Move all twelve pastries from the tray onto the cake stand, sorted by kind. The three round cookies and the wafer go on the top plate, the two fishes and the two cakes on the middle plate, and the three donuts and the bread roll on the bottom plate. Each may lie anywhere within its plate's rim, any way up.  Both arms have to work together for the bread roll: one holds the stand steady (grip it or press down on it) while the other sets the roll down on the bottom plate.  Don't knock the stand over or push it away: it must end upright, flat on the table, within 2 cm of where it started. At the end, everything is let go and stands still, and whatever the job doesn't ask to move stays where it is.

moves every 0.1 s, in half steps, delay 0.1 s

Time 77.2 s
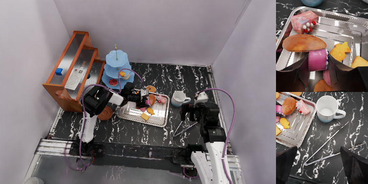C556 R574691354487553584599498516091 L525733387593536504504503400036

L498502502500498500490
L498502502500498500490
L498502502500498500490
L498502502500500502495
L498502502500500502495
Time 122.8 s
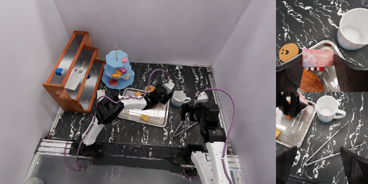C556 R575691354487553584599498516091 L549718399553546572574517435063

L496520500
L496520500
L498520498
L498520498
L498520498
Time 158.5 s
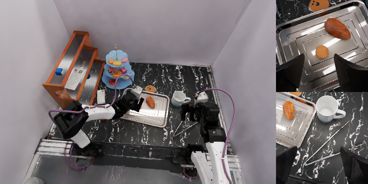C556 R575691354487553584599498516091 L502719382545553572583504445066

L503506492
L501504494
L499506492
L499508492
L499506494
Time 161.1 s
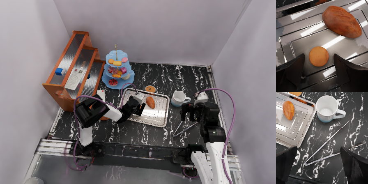C556 R575691354487553584599498516091 L506737385545552573584505445062

L500502504498504500490
L500502502498502500490
L502502500500502500490
L502502500500502500490
L502502500500500500490
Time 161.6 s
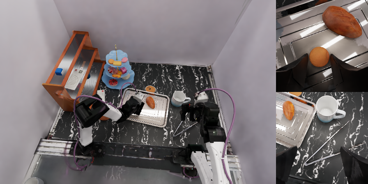C556 R575691354487553584599498516091 L506737385546552572583504444045

L500502500500500500490
L500500500500500500490
L498502500500500500495
L498502500500500502495
L493488495496498504495
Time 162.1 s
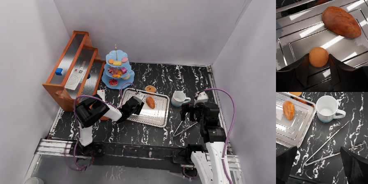C556 R575691354487553584599498516091 L506737385546552572583504444042

L487476489493500509505
L485454490493500509500
L487432491493500507500
L502414504502498498500
L518408514507498491500
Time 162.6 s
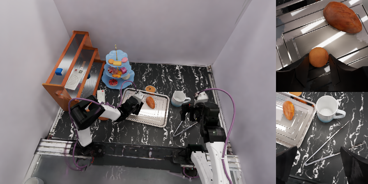C556 R575691354487553584599498516091 L504734383544557570582506444042

L517432512507500491500
L511456507505500493500
L506468503
L506468503504500496500
L506466503504500496500
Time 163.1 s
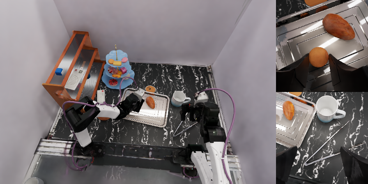C556 R575691354487553584599498516091 L505728385545555571583505444042

L506466503504500496500
L509466505505500493500
L509470507505500493500
L506484503
L504496502
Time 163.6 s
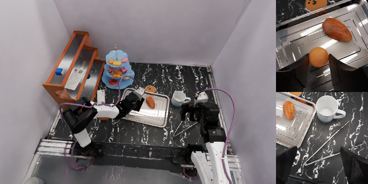C556 R575691354487553584599498516091 L506724385546553572583504444042

hold
hold
L491478495496506504500
L481456488491514507500
L458420504492520505500
L436396525494524503500
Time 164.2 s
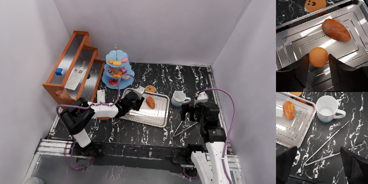C556 R575691354487553584599498516091 L505719385547554570581504442042

L417394547496526500500
L409406556494528503500
L408432558488528503500
L412452560484530504500
L410454562484528502500
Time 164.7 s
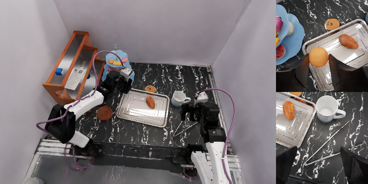C556 R575691354487553584599498516091 L486693401553548570578503438042

L411456566486528500500
L407460570486528498500
L405460571485526496500
L404462581487524493500
L405468589489520493500
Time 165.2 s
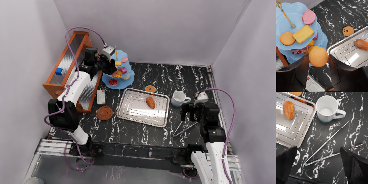C556 R575691354487553584599498516091 L460672424558546568575503434042

L420484597491516495500
L435498604495510494500
L476528599496508496500
L505548598498506496500
L533568579496506496500
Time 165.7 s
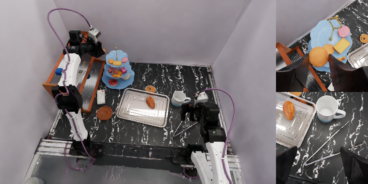C556 R575691354487553584599498516091 L445664446558541570575507434042

L547576563496506496500
L547572543496506496500
L538560534
L523556526496502496500
L514564521494500497500
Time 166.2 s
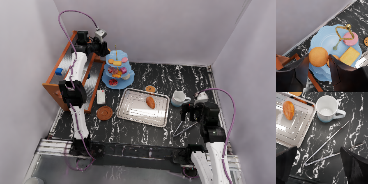C556 R575691354487553584599498516091 L452671455561540569572508431043

L511576513488500497500
L513582509484500498500
L513572505484500498514
L513562505486500498510
L511560505486500498508
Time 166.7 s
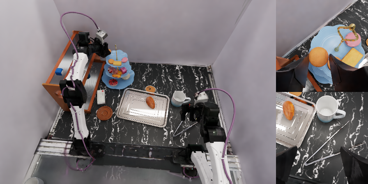C556 R575691354487553584599498516091 L452674456561540568572508431054

L509560505486500498500
L511560505486500498500
L508556503488500497500
L506540501490500497500
L502512502
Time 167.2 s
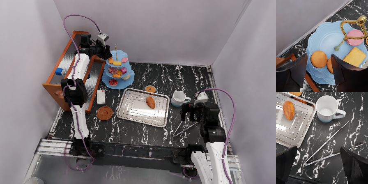C556 R575691354487553584599498516091 L453682456561544566572503431053

L498490502
L498482502
L498482500
L498482500
L498482500
L498482500
L498484500
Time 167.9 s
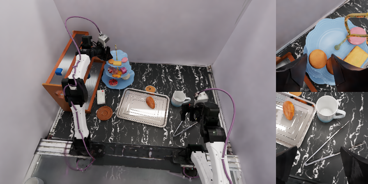C556 R575691354487553584599498516091 L454684456561545565572501431053

L498486500
L500490500
L500490498
L500494498
hold
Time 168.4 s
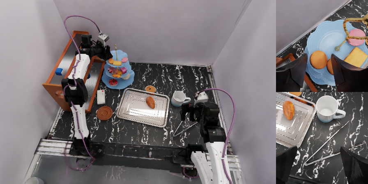C556 R575691354487553584599498516091 L454682457561544566572502431053

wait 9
R497484528516510500495 L499476488502500500500
R496466559532522503495 L496454478
R455470587547520509495 L479424472510494499500
R421480605554518518500 L465402470516488498500
R391502606551510523500 L440400468522470498500
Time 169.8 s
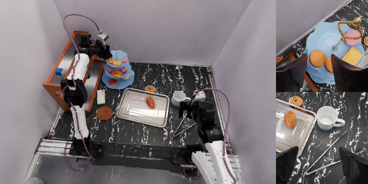C556 R567690362487541590599497515086 L453674454561541568573505431053

R383508605547506525500 L422420468523452493500
R388508597545506523500 L436464465519434490500
R391506588543504524500 L456488468517422486500
R399506575541502522500 L501514470511426487500
R407508568536502520500 L539524470509432487500
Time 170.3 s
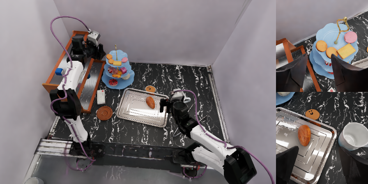C556 R544705377482531593598498520085 L445666441539533586590507457053

R418508557532502517500 L562532477505448491500
R421510553528502515500 L561542483499458494500
R430512544521500512500 L544546501496470496500
R436508543519500510500 L535554510494480499500
R446500536515500506500 L514546515494486499500
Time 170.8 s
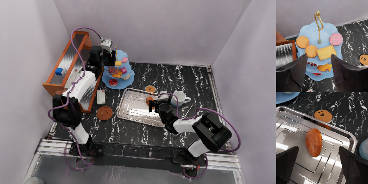C556 R531720384480527594598497522085 L462670435527532591595505470053

R455500529510500503500 L502546516494488501500
R470492517508500503500 L492548517494488501500
R481484512508500503500 L492548517494488501500
R487478509508500503500 L494548515492490501500
R487476507508500503500 L494546515492490503500
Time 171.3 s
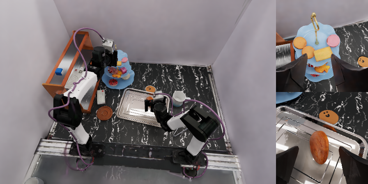C556 R527722387479526594597497522085 L462671435526531591596504471053

R489478507508500503500 L495542513492492503500
R489478507508500503500 L497528506496494502500
R488482505508500503500 L500508502
R492488505 L500492500
R496496502 L500488502
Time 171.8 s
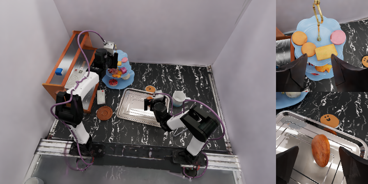C556 R526720388479523595597498522085 L462677437522535591597505475053

L500490500
L500492500
L500494498
L500494498
L500494498
L500494498
L500494498
L500494498
R497502508505492506500 L506498519500502500495
R492502517513482511500 L512500539500502500495
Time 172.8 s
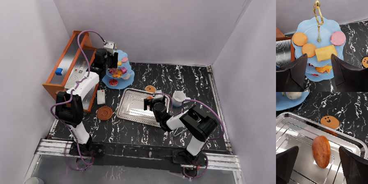C556 R525719388479521595598498522085 L462677437522534591597505475052

R497530525511486507500 L516504559500502500490
R507552523506490503500 L520512572498500500490
R510560515500494500500 L517520563496500500490
R505550512498496500500 L514520553496500500490
R503530510 L510514537496502500491
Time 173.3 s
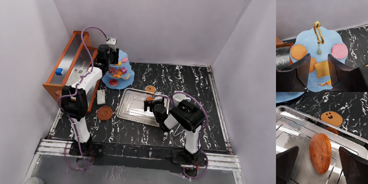C556 R526732391475522594597497526085 L464678448522533592597505475036

R499520510500498502500 L509510531498502500494
R501514510 L507510523
R503514508500498500500 L506514519
R505508506500498502495 L504514516
R505504506500498500495 L503512512
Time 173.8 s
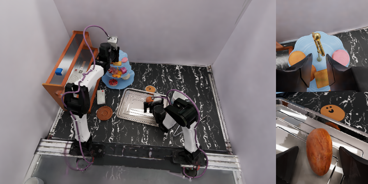C556 R526736392476523594597496526084 L465678451522533592597505476031

R503496506500498502490 L503510510
R503496506500498502490 L503506508
R502498504500498502490 L503508510
R504498504500498502490 L501508508
R502498502500498502490 L503510506
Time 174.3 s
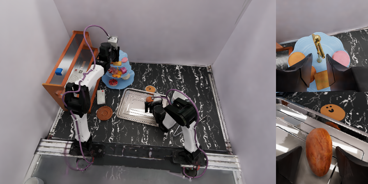C556 R526736392475523594596497526068 L466678452522532592597505476031

R502498500500498500490 L502512502
R500500498500498500490 L502508500
R500500498500500500490
R502500498500500500490
R502500500500500500490
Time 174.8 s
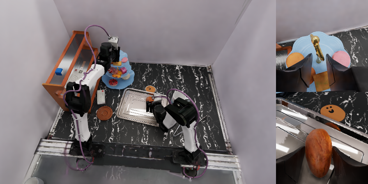C556 R526736392474522594596497527056 L466680453522534591597504475031

R502500500500500500490
R502500500500500500490
R502500498500502500495
R502500498500500500495
R504492496496500496495
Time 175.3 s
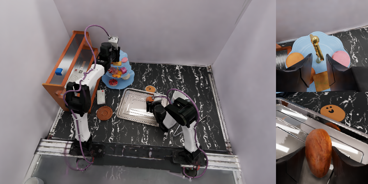C556 R526736393474522594596497527053 L466680453523534591597504474031

R505484491491500493505
R507462491491500493500
R509444489491500493500
R505440493496500496500
R504448498498500498500
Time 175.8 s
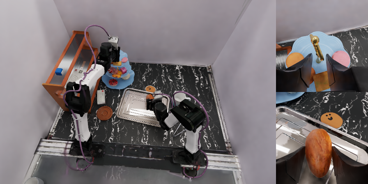C556 R525727393474521594596498527054 L466680453523534591597504474031

R504480498
R504502498493500495500
R502508498494500497500
R500504500
hold
